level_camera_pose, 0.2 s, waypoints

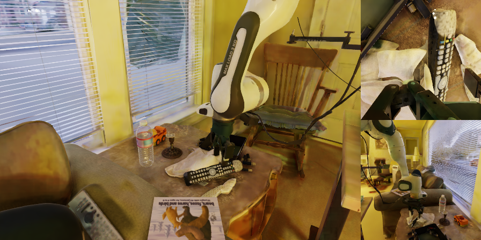R 138 462 695, 0 100 0, 27 0 -96, 63. Camera 544, -1 40 91, 100 1 0
R535616424500600500527500404063

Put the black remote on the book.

R534619423500600500525500403063
